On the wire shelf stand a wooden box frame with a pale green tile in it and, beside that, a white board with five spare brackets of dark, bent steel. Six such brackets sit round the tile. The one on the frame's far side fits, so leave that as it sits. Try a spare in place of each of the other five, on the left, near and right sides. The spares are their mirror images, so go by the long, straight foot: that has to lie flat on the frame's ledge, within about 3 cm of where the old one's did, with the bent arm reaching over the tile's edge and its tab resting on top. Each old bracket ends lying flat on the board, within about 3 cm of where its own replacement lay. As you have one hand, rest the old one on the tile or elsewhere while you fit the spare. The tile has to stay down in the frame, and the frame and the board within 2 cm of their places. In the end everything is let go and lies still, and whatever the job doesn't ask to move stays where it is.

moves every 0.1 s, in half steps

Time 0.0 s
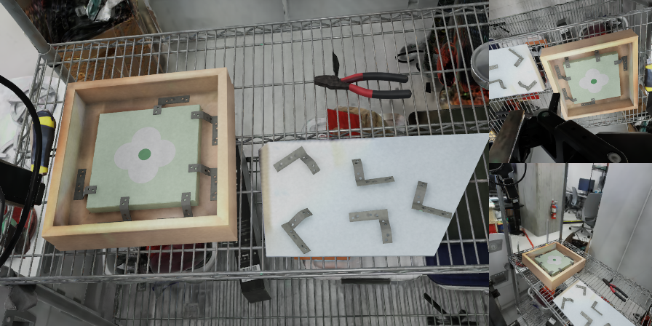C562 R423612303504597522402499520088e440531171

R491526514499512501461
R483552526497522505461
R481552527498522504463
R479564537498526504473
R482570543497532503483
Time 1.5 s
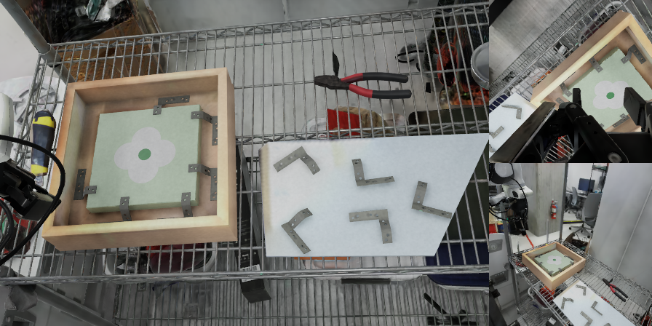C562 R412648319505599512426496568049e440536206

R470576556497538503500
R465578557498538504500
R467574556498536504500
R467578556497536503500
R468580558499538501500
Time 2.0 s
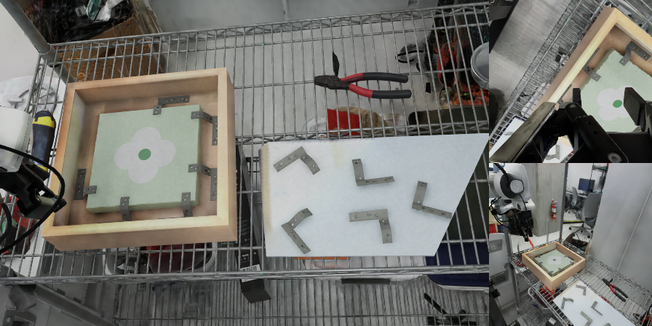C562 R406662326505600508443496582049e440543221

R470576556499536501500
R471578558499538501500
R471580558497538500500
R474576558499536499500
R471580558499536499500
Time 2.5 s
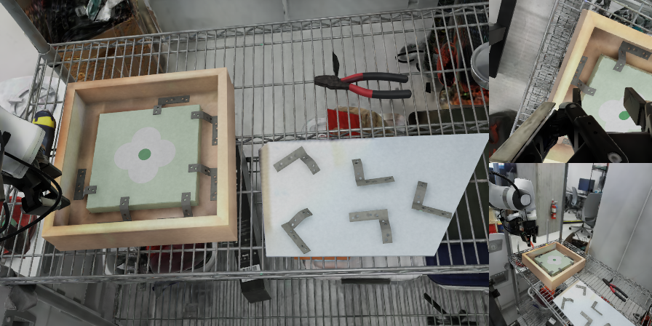C562 R401677333505600505463497593049e437553234

R471582558497538497500
R473576554497536497500
R476574551497534497500
R479566546496532496500
R482556540496530496500
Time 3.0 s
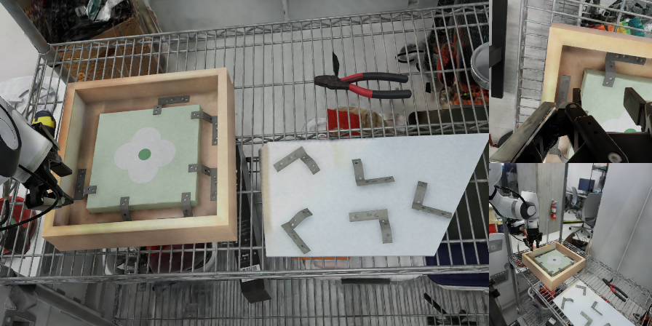C562 R396691341505600503482498598049e433565244

R487544533496524496500
R489534526496520496500
R490528522496518496500
R492522518496516496500
R492520515495514497500
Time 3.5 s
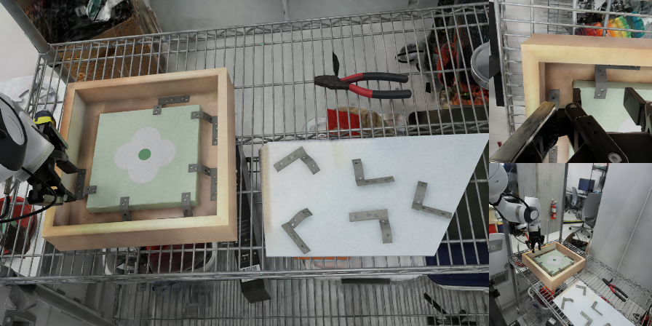C562 R394697345506600502492499600049e430572248

R494516511496512498500
R494514508496512498500
R494514508496512498500
R493514507495512497500
R496510504496510498500
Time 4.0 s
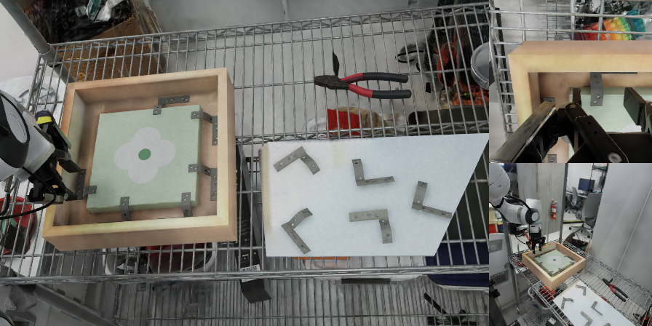C562 R393700347506600501496499600049e429576250

R497506503496508498500
R500502500497508497500
R499500499497506497500
R500498497497506497500
R499498496496504498500
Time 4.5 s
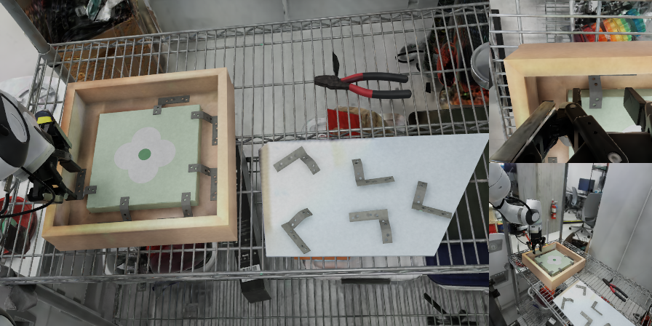C562 R393701347506600500498500600049e428577250

hold
hold
hold
R501514501
R501524499
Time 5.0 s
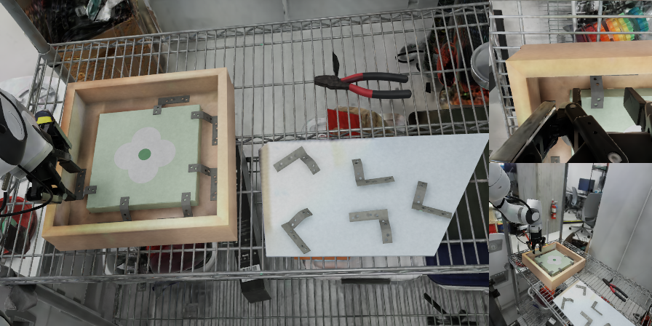C562 R393701347507600499499501600049e428578251

R501532499
R500534500
R498530504
R497526505503500500500
R497516508
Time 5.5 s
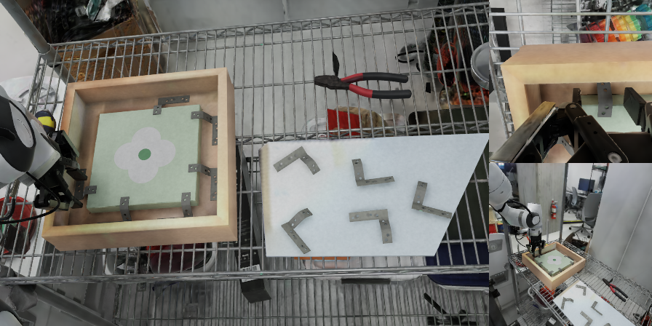C562 R394707346508600497500503600049e427581252

R495516510
R495516510
R497518508
R497516508
R498512510505500503500
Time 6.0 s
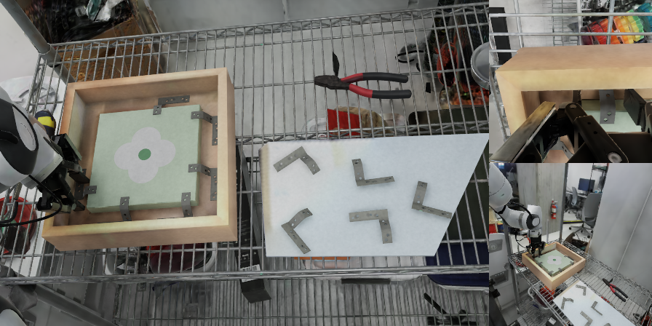C562 R394709346509600496500504600049e426583252

R497506511507500502500
R497502511507500502500
R495502510507500502500
R495502510505498503500
R498502507
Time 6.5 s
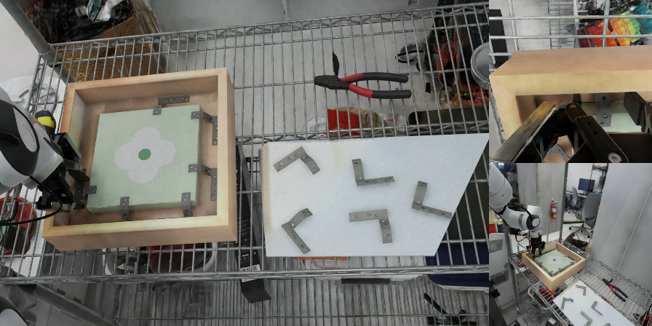C562 R393710347508600498501502600049e426583252

hold
hold
R503500497
R504500496
R504500496
R504500496
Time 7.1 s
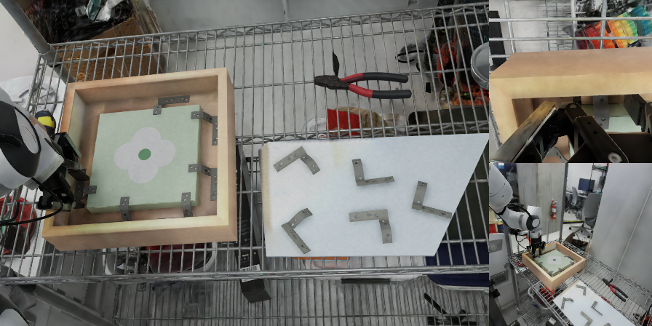C562 R393710347507600499501501600049e426583253

R504498496
R503498497
R501496499
R500496497
R499496499
R497496497
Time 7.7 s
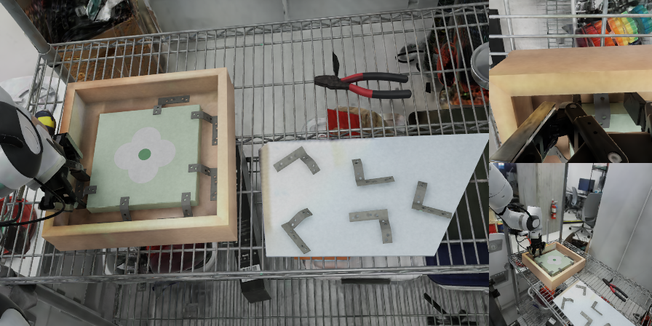C562 R393710347507600499500501600049e427583253

R497496497
R499496499
R500496497
R500496497
hold
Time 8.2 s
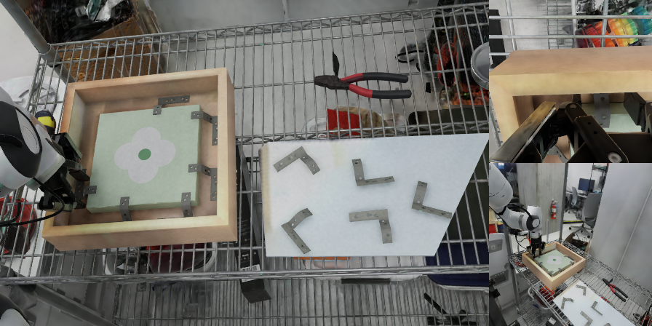C562 R393710347507600499500501600049e427583253

hold
hold
hold
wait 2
R501500501500500500460
R501500501500500500460
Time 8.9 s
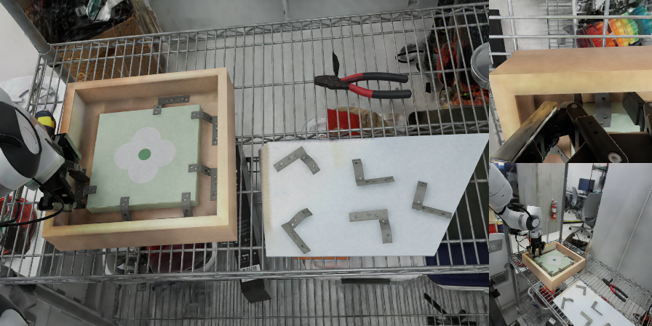C562 R393710347507600499500501600043e427582252

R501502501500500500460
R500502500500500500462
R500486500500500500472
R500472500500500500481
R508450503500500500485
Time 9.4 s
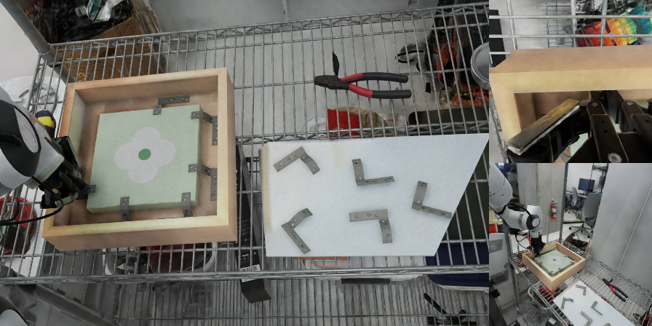C562 R393708347507600500500500600015e427582252

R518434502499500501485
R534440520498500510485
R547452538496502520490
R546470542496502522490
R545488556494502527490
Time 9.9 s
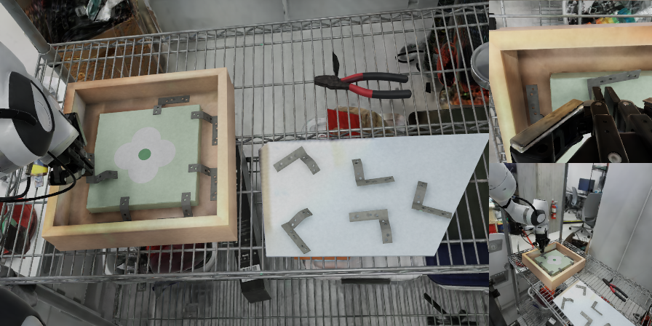C562 R401699354500600502499498600005e433578252

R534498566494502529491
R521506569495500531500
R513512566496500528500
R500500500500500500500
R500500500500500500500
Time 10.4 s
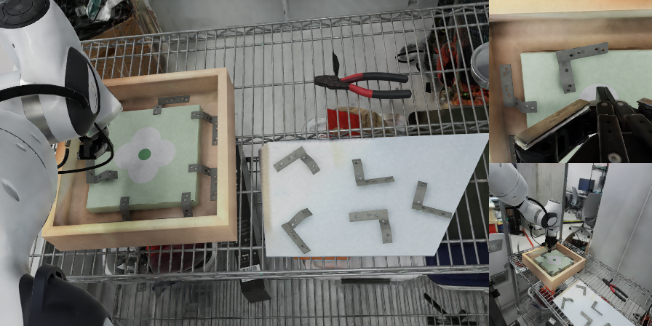C562 R408697362488599501499499600000e441582254

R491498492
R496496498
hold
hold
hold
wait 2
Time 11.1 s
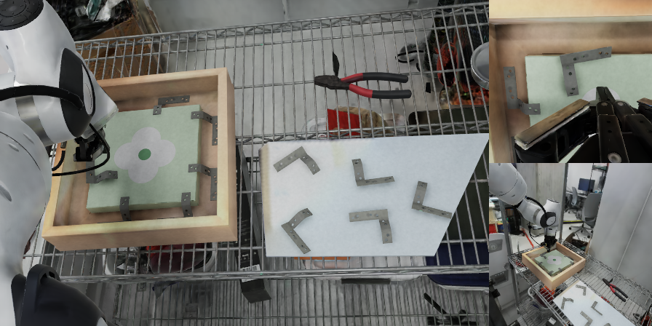C562 R407697361488599501498499600000e440581254

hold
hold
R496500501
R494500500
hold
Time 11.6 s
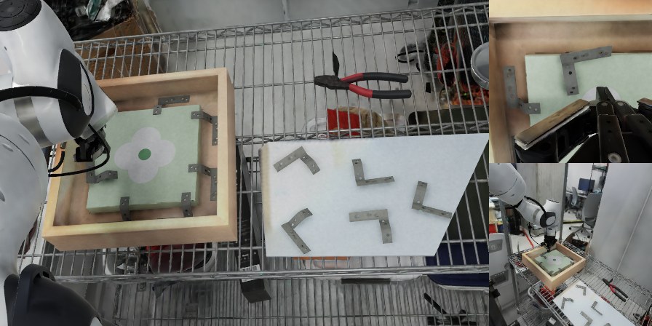C562 R407697361489599501498498600000e440581254

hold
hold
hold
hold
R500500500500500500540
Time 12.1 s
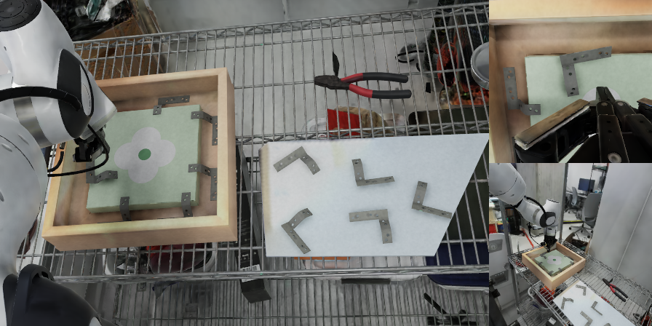C562 R407697361489599501499498600001e440581254

R500498500500500500540
R498502489500494494540
R496504477499488490538
R492510461500480482530
R494512454500474479521
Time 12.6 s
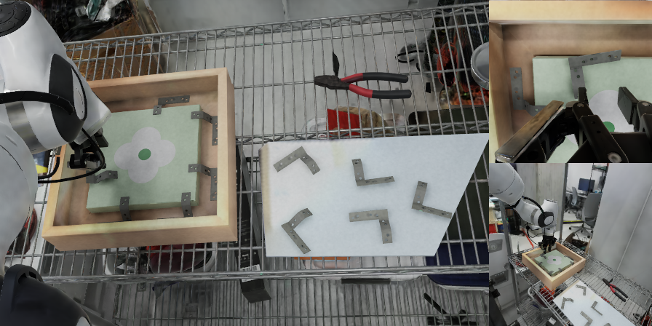C562 R405698358493600500495499600042e438580253

R497510460501476480512
R502516472501482486500
R508518482501486489500
R512522489500490492500
R512522495502490493500
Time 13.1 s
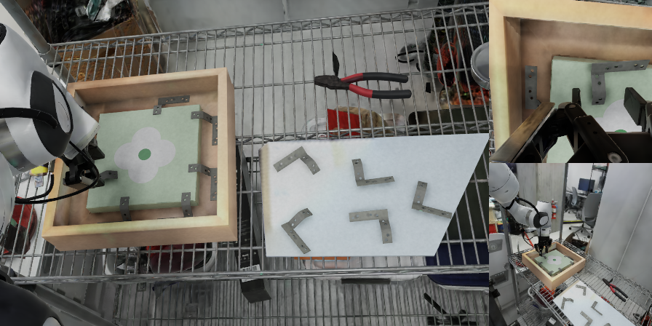C562 R404701353499600499488501599050e435578252

R507518499502492493500
R504518502502492496500
R501520504502494496500
R502524506502494496500
R502524509502494496500
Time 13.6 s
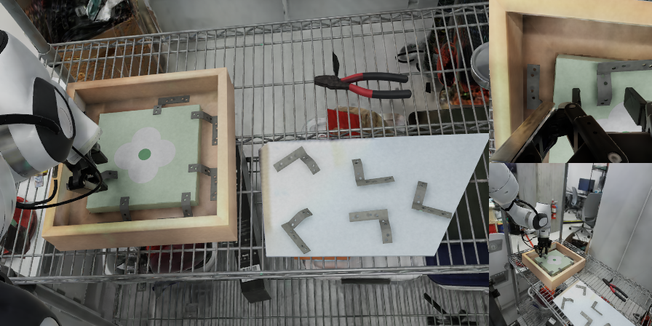C562 R405703351500600499487501599050e435578252

R501520510502494496500
R501518510503494497500
R499514511503494497500
R499514511501494499500
R501514510500494497500
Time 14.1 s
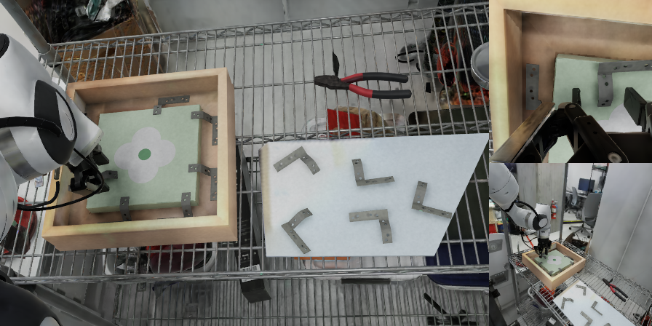C562 R405704351501600500486500599050e435579252

R498512510
R497508511
R495504510
R497502508
R498500504
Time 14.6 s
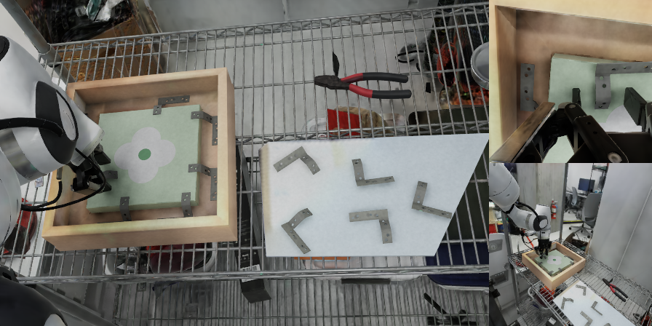C562 R405705353502600500485500599050e434580253

R499498501
hold
R500498494
R502498493
R502498493
R503498495
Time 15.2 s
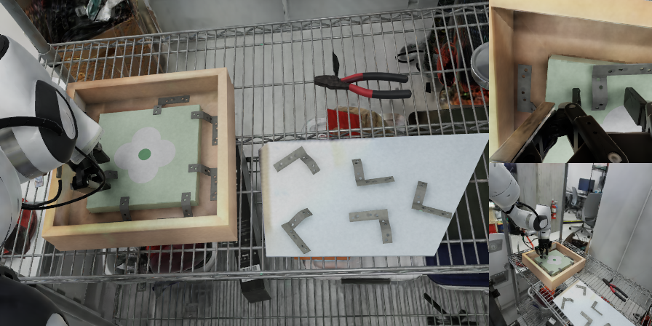C562 R405705353502600501484500599050e434581253

R503498495
R502498496
R500498497
R501498499
hold
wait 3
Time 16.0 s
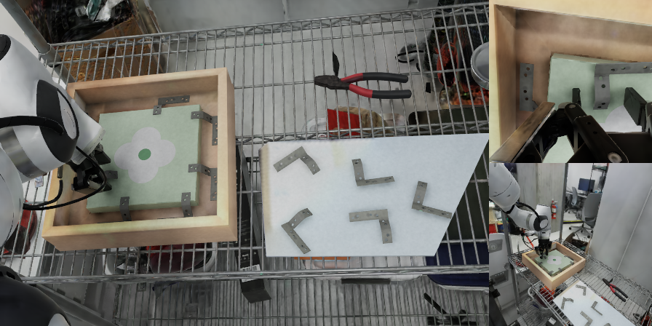C562 R405705353502600500484500599050e435581253

hold
R499498499500500500460
R499498499500500500460
R499498499500500500460
R500498500500500500462
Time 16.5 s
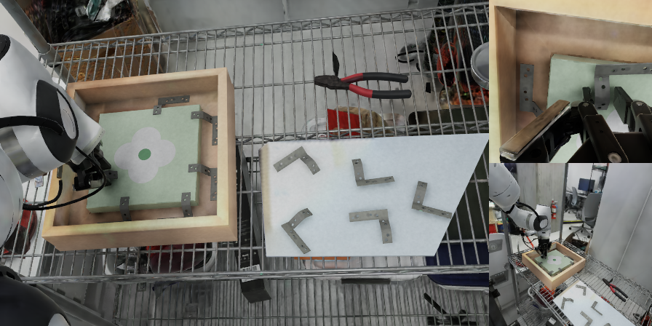C562 R405705353502600500484500599024e435581253

R501484499500500500471
R501468499500500500481
R506456513500504494485
R510450526501508489485
R517462549503516479485
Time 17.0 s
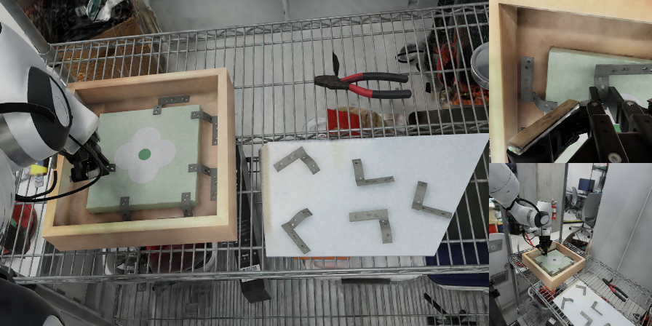C562 R406699355503600499485501599015e434580253

R520478565504520472490
R520496571506522471490
R509514561506516476490
R508528557507514478490
R510534553507514481490
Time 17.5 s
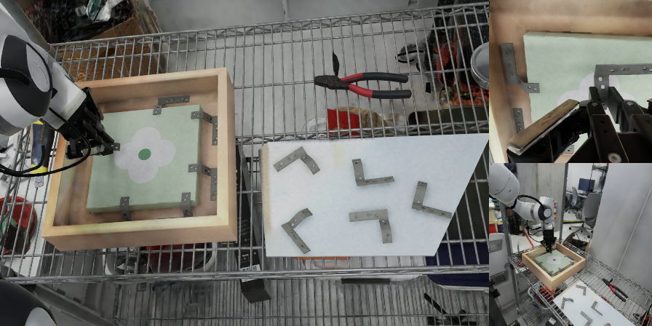C562 R410696362516599498494503600015e429587255

R510532550508514482490
R507528547508512482490
R503524540508510485490
R501524531508508488490
R497526524508506491490
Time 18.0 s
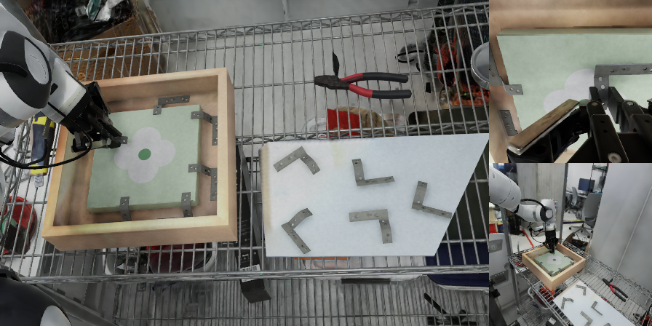C562 R411699367521598498498502600015e426598257

R499528520506504492490
R501528516505504493490
R499524514505504493490
R498518513506504495490
R498514513506502495490
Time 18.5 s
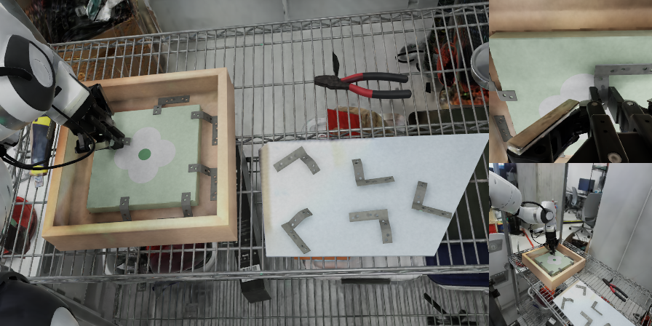C562 R411702368522598498499502600015e426602257

R498510510506502495490
R498510510506502495490
R498510510506502495490
R498510510506502495490
R498508510504502496490
R498506510
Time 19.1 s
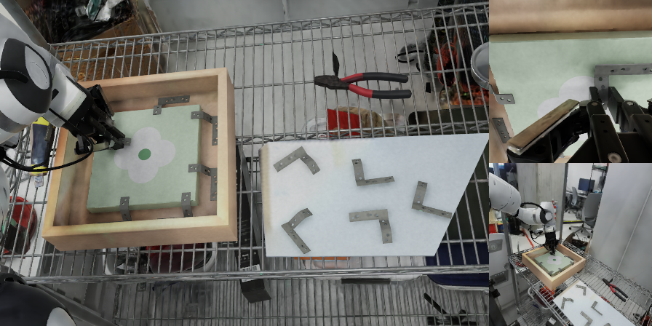C562 R411703368524597500500501600015e425603257

R500502508
R501500504
hold
hold
hold
hold
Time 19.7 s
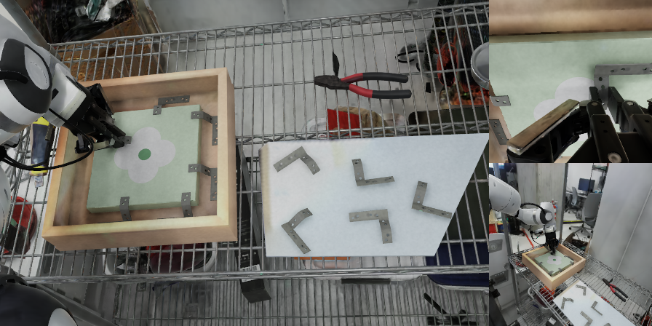C562 R411703369525597500500500600015e425604257

R499500499500500500525
R499500499500500500525
R500488497500500500525
R500476497500500500516
R506458495499500501507
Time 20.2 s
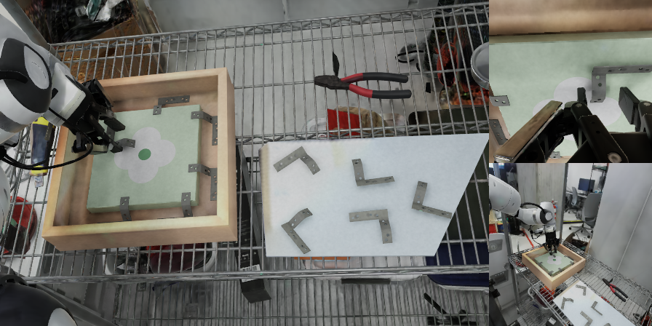C562 R411702370525597501500499600040e425603257

R510444491499498501500
R537446475494492505510
R564456454488486511510
R571470447488484513508
R579480435486480518500
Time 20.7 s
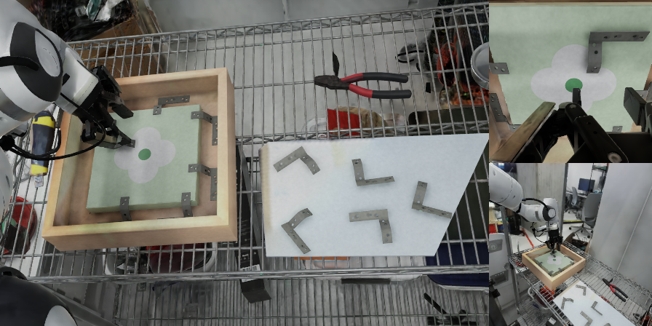C562 R419696370522597502496499600050e429594257

R575484425485478519500
R574484418485476522500
R551484425486480518500
R551482425488480519500
R551482425489478521500
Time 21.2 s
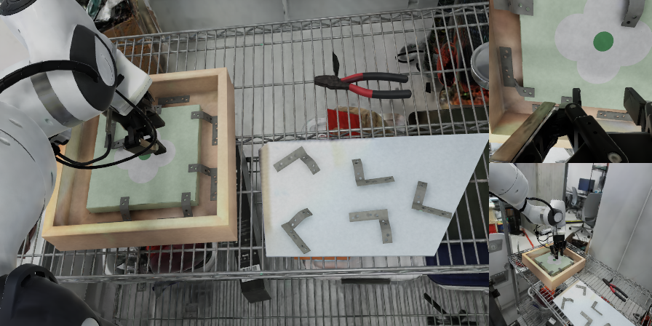C562 R434695362515599498486504599049e440582254

R561482424489476523500
R551484434490480519500
R553482434492480521500
R553482434492480521500
R559482431492478524500
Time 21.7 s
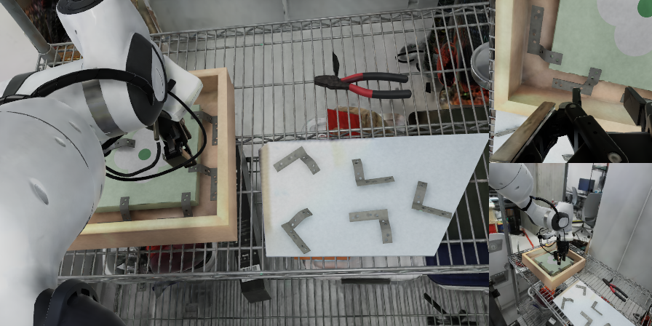C562 R447694355506600494475507597049e449575251

R546482440493480519500
R550482439495480521500
R552484438495478521500
R559486434494476524500
R546486446496480520500
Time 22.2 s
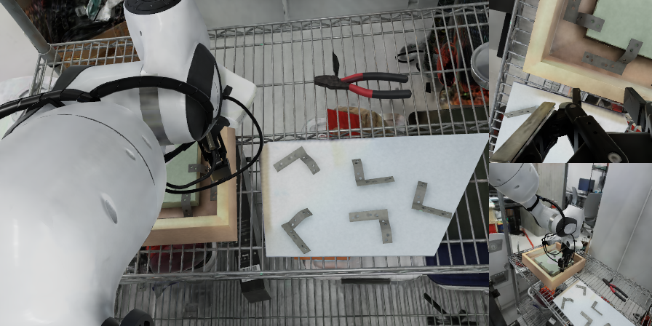C562 R461694347497600490464508593049e458571247

R548492446496480520500
R550498445497480521500
R554504441496478522500
R541500450496482520500
R538512453498484518500
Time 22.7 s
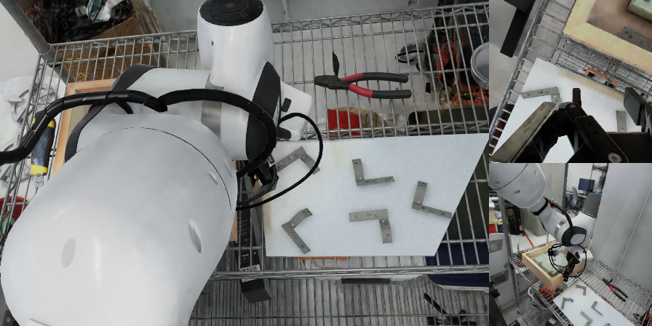C562 R474696340490599488455506589049e467570245

R534526454499482520500
R538540453497480521500
R528536462498484518500
R529544469499486520500
R524542473500486518500
